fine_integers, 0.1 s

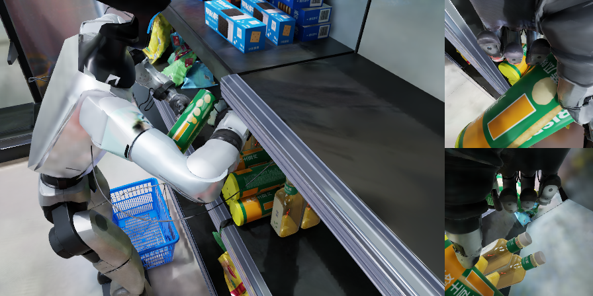R 268 14 216, 53 30 -79, 37 -92 -10, 62, tips -12 -55 142, -11 -144 140, 8 -81 91, 21 -85 88, 33 -90 77. L 182 132 179, -33 -94 7, 66 -28 -70, 59, tips -44 79 113, -36 159 109, -15 99 72, 1 101 74, 16 98 65. Camera 59 -638 710, 21 75 -63, 96 -27 0
26766,1380,21645,-27438,-4812,-9004,6221,-1219,-5496,14230,-1137,-14373,13963,783,-8117,9089,2052,-8460,8802,3289,-8953,7701,18220,13211,17897,10398,16347,-20249,5857,-4361,7866,11255,-3559,15885,10876,-1524,9892,7184,118,10108,7356,1564,9823,6529

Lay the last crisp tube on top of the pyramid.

22746,2994,24682,-24413,-6698,-7463,6500,-1186,-5567,14248,-1109,-14310,13981,783,-8117,9089,2052,-8460,8802,3289,-8953,7701,18789,12720,18092,6706,14908,-21793,4084,-4371,7844,11249,-3560,15889,10874,-1524,9892,7184,118,10108,7356,1564,9823,6530
